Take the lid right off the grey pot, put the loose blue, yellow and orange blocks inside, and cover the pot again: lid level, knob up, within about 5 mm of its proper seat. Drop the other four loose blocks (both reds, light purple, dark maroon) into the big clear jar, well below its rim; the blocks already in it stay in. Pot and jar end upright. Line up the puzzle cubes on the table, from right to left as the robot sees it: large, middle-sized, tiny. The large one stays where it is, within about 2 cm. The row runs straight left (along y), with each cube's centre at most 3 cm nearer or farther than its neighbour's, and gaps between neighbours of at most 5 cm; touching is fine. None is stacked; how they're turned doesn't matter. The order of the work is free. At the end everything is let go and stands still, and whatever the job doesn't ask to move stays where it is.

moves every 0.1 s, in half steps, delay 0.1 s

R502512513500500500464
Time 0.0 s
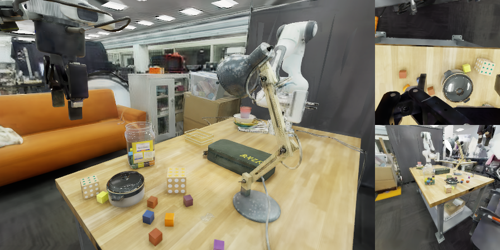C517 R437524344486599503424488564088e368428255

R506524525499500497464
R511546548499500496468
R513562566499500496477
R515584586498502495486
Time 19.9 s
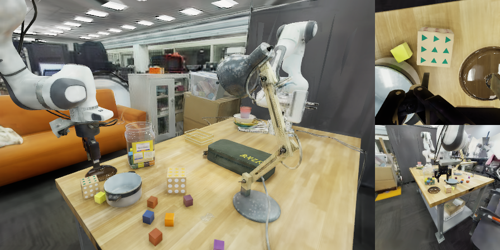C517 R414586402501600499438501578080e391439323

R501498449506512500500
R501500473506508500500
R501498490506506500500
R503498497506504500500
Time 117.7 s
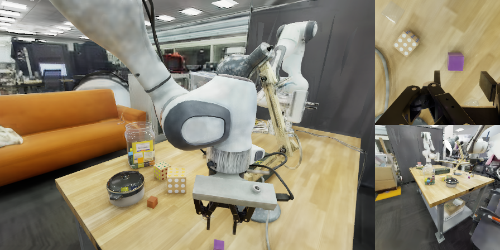C517 R521591338499600500402499519055e433453309

R494496498
R494496498
R494496498
R494496498
R494496498
R494522498
R494546498498498499500
R494570498
R498590499
R503588499
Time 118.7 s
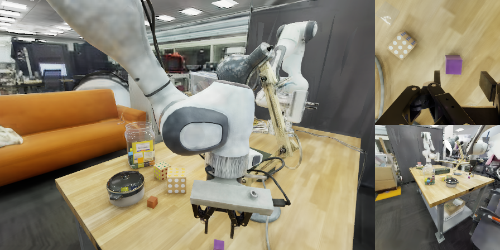C517 R520595338499600500402499519055e434455309

R508580501
R512552502
R518530504
R520516505
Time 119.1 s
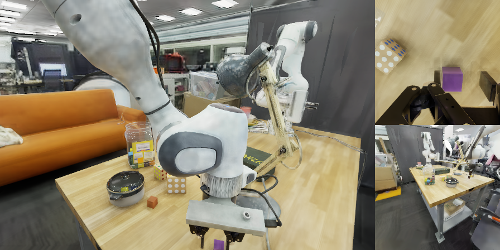C517 R518605338498600499402499519055e437460311

R517510506
R515510505503500497460
R513510505503500499460
R512512502501500498460
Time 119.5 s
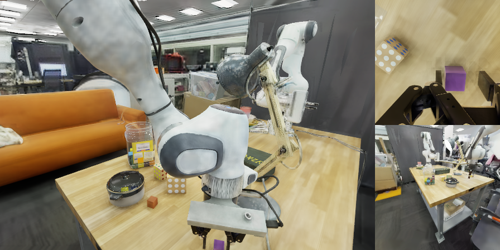C517 R519605338499600500402499519047e437460311

R508510501501498498460
R506508502500498500467
R502504501500500500475
R500504500500500500475
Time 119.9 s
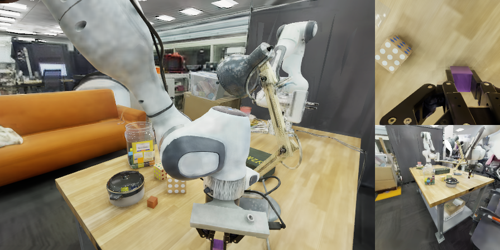C517 R521606338500600500402500518026e438461311

R498504499500500500475
R498504499
R498504499
R498504499
R498504499
R498504499
R498504499
R498504499
R498504499
R498504499
R498504499
R498504499
R498504499
R498504499
R498504499
R498504499
R498504499
R498504499
R498486499
R498468499
R490438511500502500490
R483408524500504500490
R462382555502508501490
R437364578501510503490
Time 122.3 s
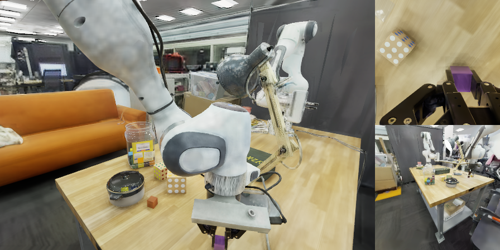C517 R522601342501600502402501519026e436459311

R413362597501512503490
R397368602499514502490
R390380602499514502490
R390390597497514501490
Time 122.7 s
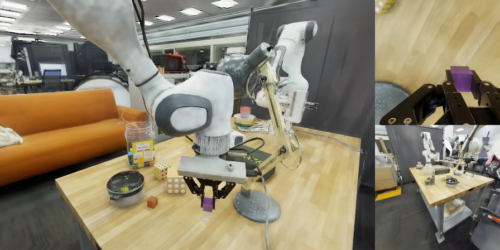C517 R514587359501600505403500523026e428452313

R393398594497514501490
R395402595497514501490
R397408595497516501490
R396410597497516501490
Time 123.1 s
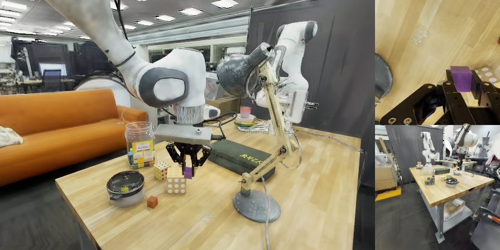C517 R500575379502600508404500527026e418446316

R397414600497516501490
R402416604497514501490
R407418608497514501490
R411422609498516499490
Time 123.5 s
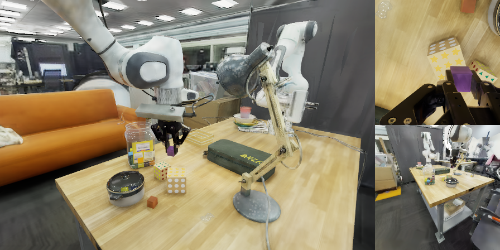C517 R486566398502600510405498533026e411443318

R412426611498516499490
R414430612496516499490
R416438615496516499490
R421444618496516499490
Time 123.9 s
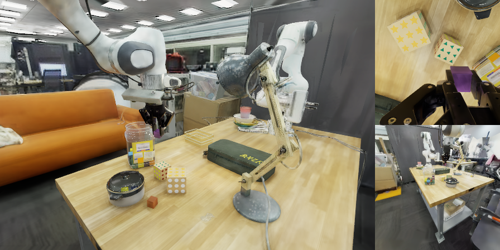C517 R471557418502599513407497538026e406443322

R422456621497516497490
R425464624495514496490
R431476620495514496490
R436484616495514496490
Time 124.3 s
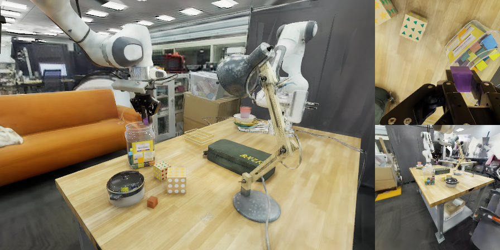C517 R457552438502599515410495542026e402447329

R449500597495514496490
R461514582495514496490
R480538550494512494490
R493554527494510494490
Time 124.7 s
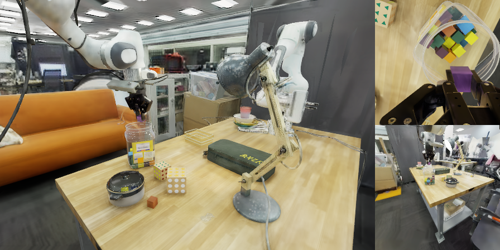C517 R447555454502599516411494546026e401455337

R503552510494506494490
R508544503496506494490
R508518501496504494490
R507494498498504495490
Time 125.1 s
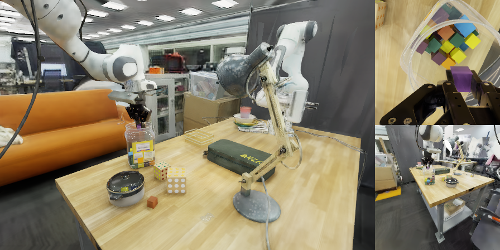C517 R446566456502599514412495548026e401461342

R507478498498504493514
R507472498498504493513
R506472496498504495513
R504474495498504495506
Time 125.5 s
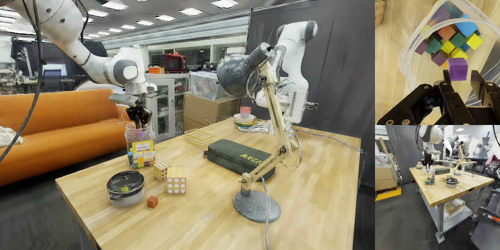C517 R447568457502599514412495548036e401463343

R503478492498504495500
R500482489
R496488488
R496494486
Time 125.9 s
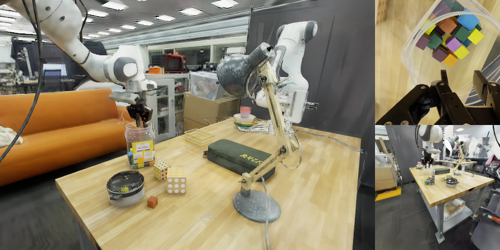C517 R447565457505599514413497549039e401462343

R498498487
R500502489
R499504491
R498502495
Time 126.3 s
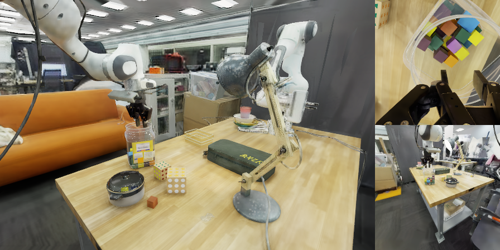C517 R447564456505599513413498549039e400461342

hold
hold
hold
hold
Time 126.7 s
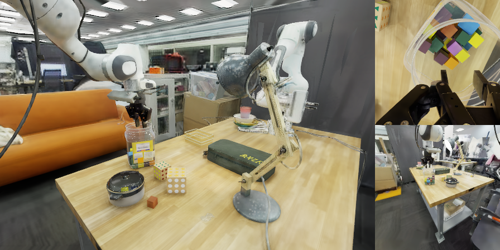C517 R447564455505599513413498549039e400460342

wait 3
R501482503
R501462503
R504436495499506502500
R505416487497514503500
R512420460497524503517
R518432436497532503517
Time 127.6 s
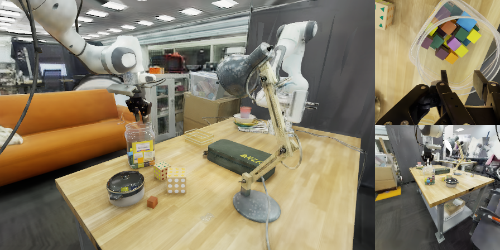C517 R448556455505599513415498553040e400457339

R527464399496542505513
R533490368495548507505
R536514347495554509500
R534528340497556508500
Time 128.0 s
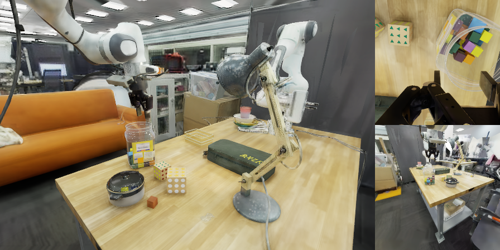C517 R454550441506599509428498570055e398449332

R531540344499558508500
R528548347501560509500
R528556353501560509500
R528562359503560510500
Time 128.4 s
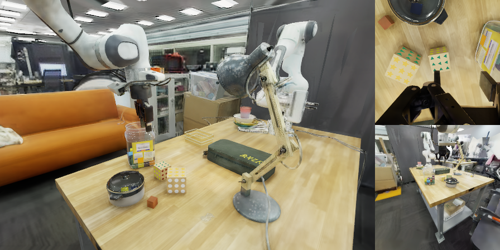C517 R462557417506600503452500588055e398441324

R530570366504560508500
R531576373504560508500
R531584386502558505500
R531588399502558505500
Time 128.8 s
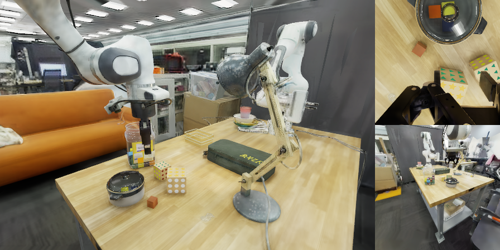C517 R467568394503600500481500598055e399439319

R526590424502552505500
R525592445503546503500
R524588473501538503500
R522584491502532501500
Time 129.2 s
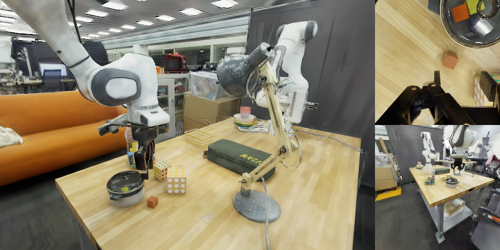C517 R469581379500600499507501600055e402440319

R520560509502522501500
R517538519503512499500
R517518525503506499500
R515508529504504499500
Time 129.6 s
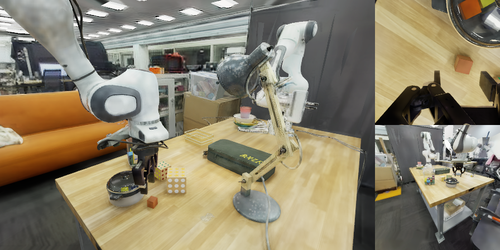C517 R470589375500600498518502598055e404443323

R515506529
R515506529
R515508524
R511510517
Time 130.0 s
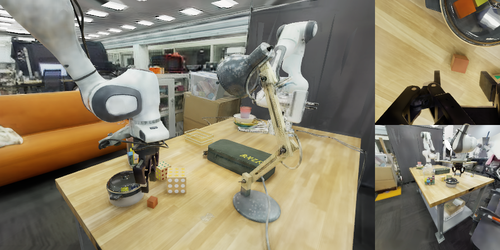C517 R471589378500600500519500598055e405444324

R507508509
R503506503
hold
hold
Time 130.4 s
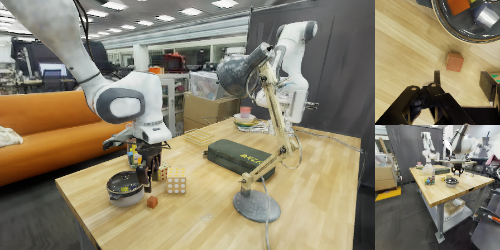C517 R472590379500600500520500598055e406445325

R499496497
R499496497
R499496497
R497496497
R496496499
R496496499
R496496499
R499522497
R499546497
R499572497500498500500
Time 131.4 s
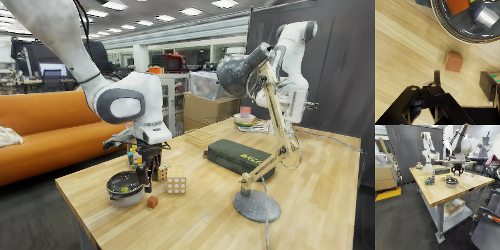C517 R472591379500600500520500598055e406446325

R500590494
R502588494
R505578498
R509552505
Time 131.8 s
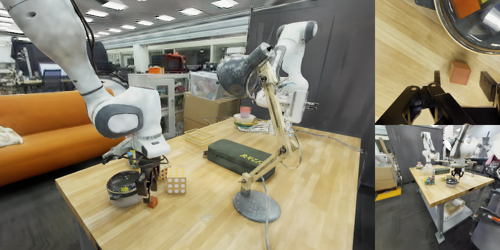C517 R471601378499600500519500598055e409450329

R510532508
R510516508
R508510507
R506508506500498500460
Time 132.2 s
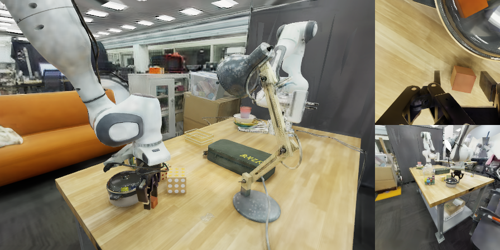C517 R471605378500600500519500598055e410453331

R505510504500498500460
R503510503500498500460
R504508501500500500460
R502506501500500500467
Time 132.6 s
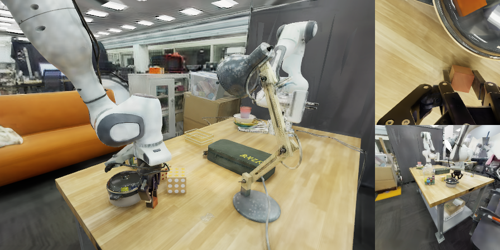C517 R472605379500600500519500598029e411454331

R502504501500500500475
R500504500500500500475
R500504500500500500475
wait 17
R501486498
R501470498
R497438501
R497408503498498499490
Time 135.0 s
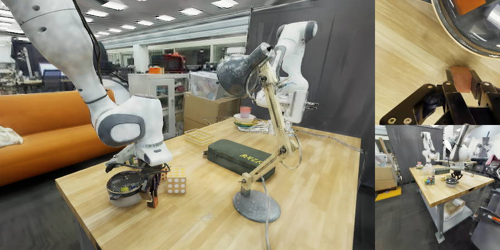C517 R472605379500600501519499598026e410453331

R489368513498496499490
R479338522
R467326541497498501490
R456326553497498503490
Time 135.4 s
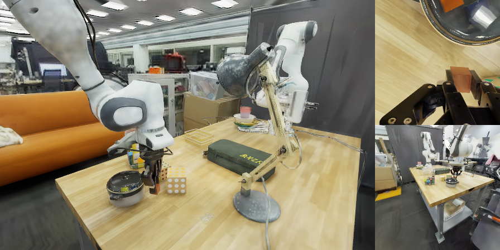C517 R473590385501600502515498599026e406447327

R449340567
R448354575493498502490
R449374586494498500490
R450386595492500497490
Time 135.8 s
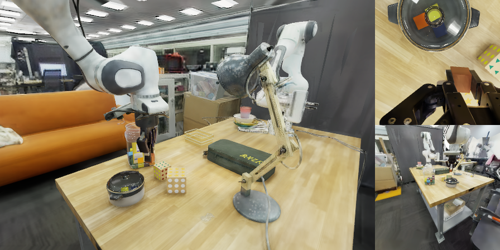C517 R467572398499600503512497599026e400441322

R450402601492500497490
R450410607492500497490
R453426617492500497490
R457438623492500497490
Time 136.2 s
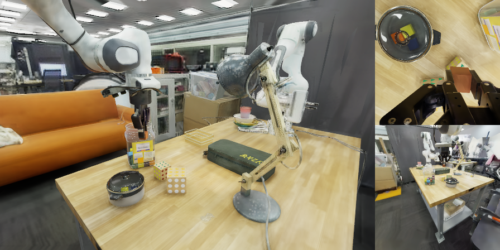C517 R457557418498600504508496600026e397443326

R460454626491500497490
R462464629491502497490
R464478621491502495490
R469488612491502495490
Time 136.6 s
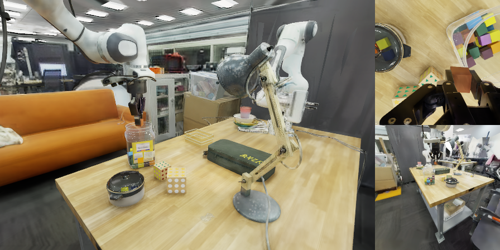C517 R449552438498600503506497600026e396450334

R477508590491502495490
R483522573493504495490
R494540542493504495490
R499552521495506496490
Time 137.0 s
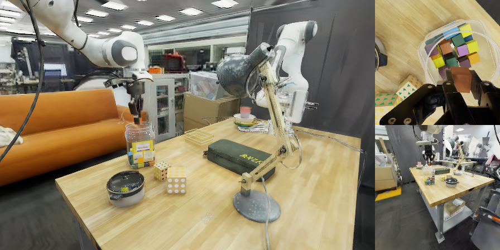C517 R445557450498600502504498600026e397460342

R502546505495506496490
R503534503497506497490
R501508503499506497490
R501486503501506498490
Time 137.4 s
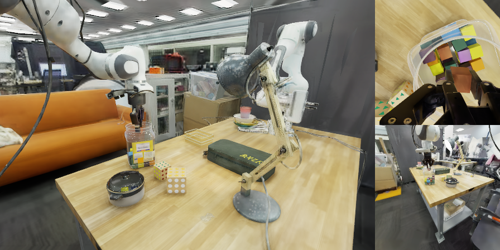C517 R445569451499600500503500600026e398467347

R499474502501506498514
R500468500501506498513
R501468498501506498513
R499470497499506497506
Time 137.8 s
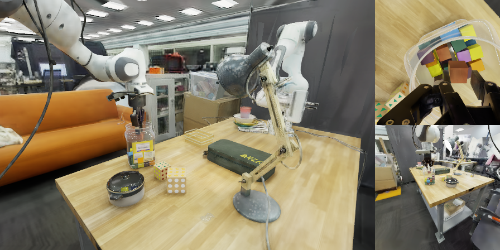C517 R445570452499600500504500600036e398468347

R500474494499506497500
R499478491
R498484487
R496492486
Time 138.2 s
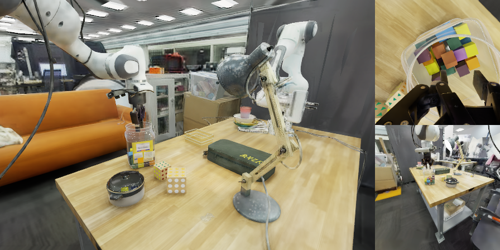C517 R445567453499600502506498600039e398467347

R498498487
R500502487
R500504489
R500504494
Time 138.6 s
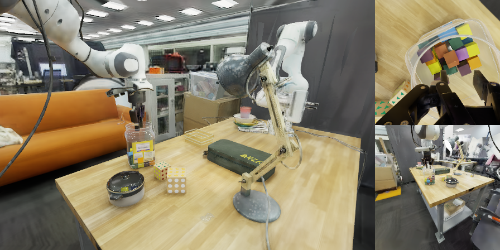C517 R445566452499600500507500600039e397466346

hold
hold
hold
hold
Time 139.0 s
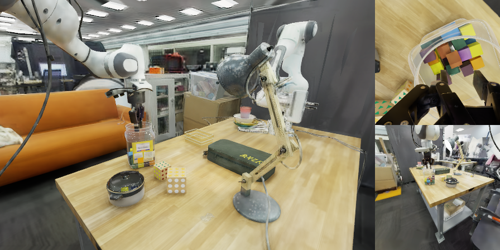C517 R445566451500600500506500600039e397465346

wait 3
R501480503
R501460503
R506438496
R507422486500496500500
R522436461498494499519
R536454439498490499519
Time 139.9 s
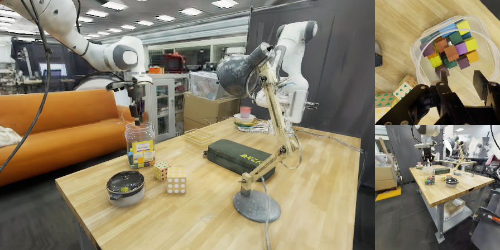C517 R446558451501600501506499600040e397462344

R556482405498484499516
R571500383500480500507
R583512366503476499500
R585518358503474497500
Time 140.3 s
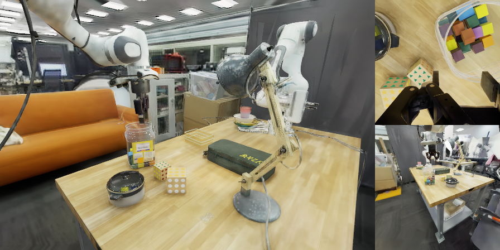C517 R456554439503600500501500600058e398455338

R582520355503474497500
R580520356503474497500
R578522360503472497500
R582524363506472496500
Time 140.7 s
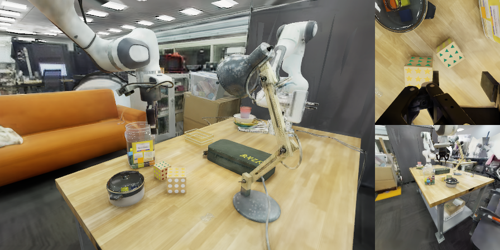C517 R471558418506600500491500600058e401446329

R585524366506472496500
R587526367506472494500
R590526370505474493500
R591526373505474493500
